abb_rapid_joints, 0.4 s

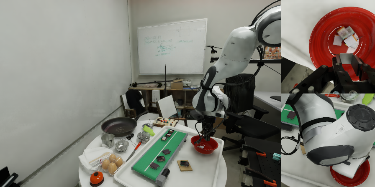R joints 30 31 -41 -142 57 156 86, 416 -146 96, 0 1 -100, 56 -83 -1, 26. Camera 331 745 604, 53 -81 -24, -84 -54 -4
MoveAbsJ [30.3,30.6,-40.8,-141.5,56.9,156.0,86.4], vmax, fine, tool0;
g_MoveTo 26.0;

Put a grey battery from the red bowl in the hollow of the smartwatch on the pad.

MoveAbsJ [31.4,29.0,-41.7,-143.2,55.4,157.1,85.2], vmax, fine, tool0;
g_MoveTo 0.0;
